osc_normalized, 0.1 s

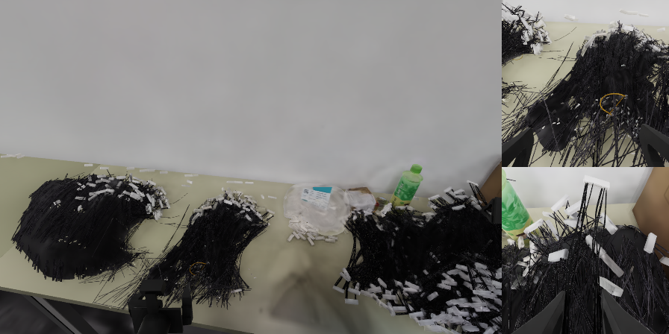R 633 -614 208, 71 -18 -68, -23 -97 1, 29. L 451 259 124, 95 2 -32, 2 -100 -2, 87. Base. Camera 153 59 729, 79 0 -61, 1 -100 0

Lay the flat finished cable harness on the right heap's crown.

[0.044, -0.120, -0.090, -0.011, 0.041, -0.009, 1.00, 0.000, 0.000, 0.000, 0.000, 0.000, 0.000, -0.93, 0.000, 0.000, 0.000]
